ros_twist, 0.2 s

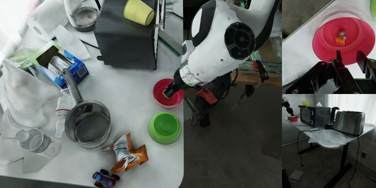R 455 -368 81, -19 -29 -94, 81 -58 2, 32. Camera 793 -419 663, -46 -8 -88, -13 99 -2

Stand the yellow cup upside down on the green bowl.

twist: {linear: {x: -0.089, y: -0.037, z: 0.189}, angular: {x: 0.00, y: 0.00, z: -0.01}}
gripper: {position: 0.073}
